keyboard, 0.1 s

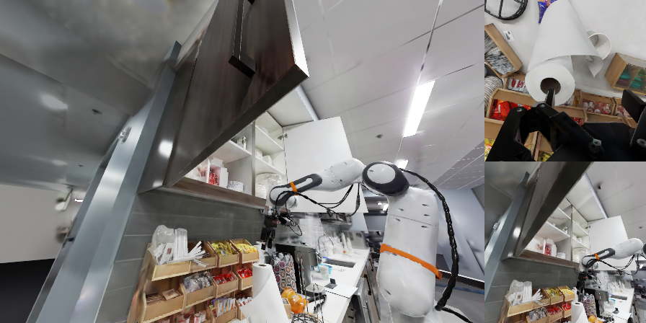R 132 115 885, -18 98 9, -50 -1 -87, 88. Camera 483, -1 -40 92, 100 -4 0

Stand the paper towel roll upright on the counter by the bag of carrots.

-
